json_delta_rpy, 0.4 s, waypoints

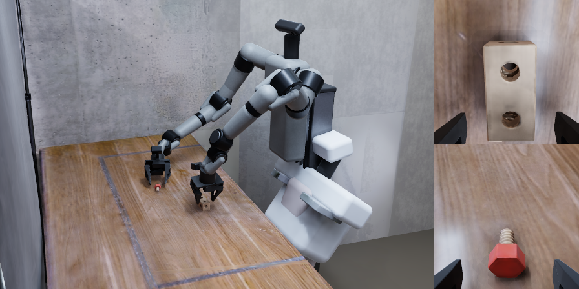R 534 -33 27, 24 87 -43, 97 -26 0, 56. L 417 203 38, 2 -22 -98, -100 -7 0, 56. Camera 927 1693 824, -33 -88 -34, -94 35 0

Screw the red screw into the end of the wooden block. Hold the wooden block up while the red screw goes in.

{"right": {"position": {"x": -0.2, "y": 2.3, "z": -1.5}, "rotation": {"roll": 0.0, "pitch": 0.1, "yaw": 0.1}}, "left": {"position": {"x": -0.1, "y": -0.5, "z": -5.5}, "rotation": {"roll": -0.2, "pitch": 0.0, "yaw": 0.0}, "grip": 0.63}}
